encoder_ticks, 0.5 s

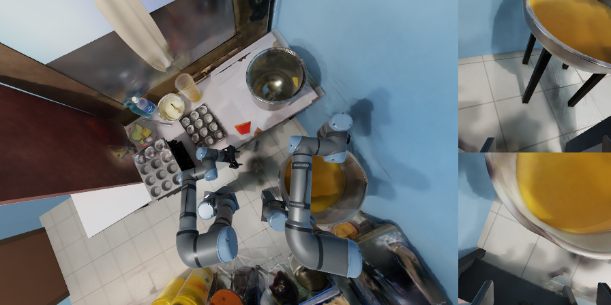R joints -92 -94 -96 -83 84 119, 498 -399 966, -5 -11 -99, -86 51 -1, 88. L joints -67 -79 -139 -72 51 99, 351 39 824, 0 -69 -72, -93 -26 25, 88. Camera 304 -36 1956, 7 14 -99, 10 -99 -13
1002,980,960,1104,3005,3398,88,1289,1146,468,1229,2623,3171,88

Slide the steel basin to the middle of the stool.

935,826,1052,1095,3030,3817,88,1212,913,353,1467,2487,3435,88
